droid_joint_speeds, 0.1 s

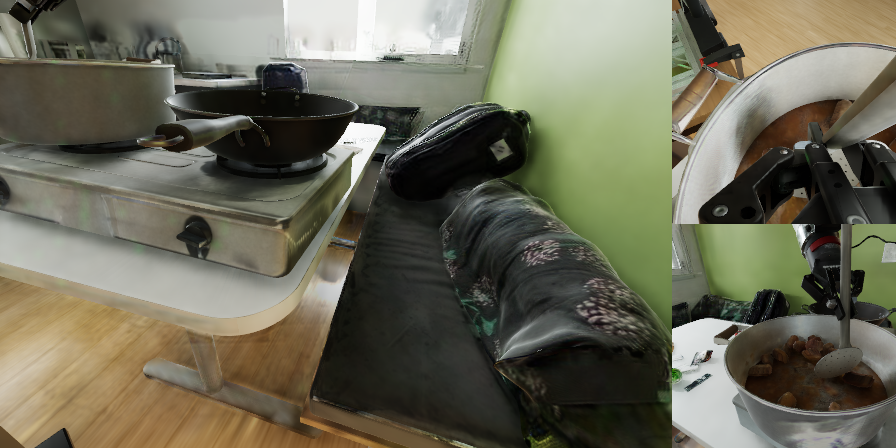R joints -4 19 31 -99 26 87 49, 407 331 342, -65 32 -69, 46 89 -2, 21. Camera 259 -478 287, 71 50 -50, 60 -80 5

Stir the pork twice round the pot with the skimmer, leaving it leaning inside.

[0.21, 0.24, 0.05, 0.28, -0.01, 0.09, 0.25, 1.00]
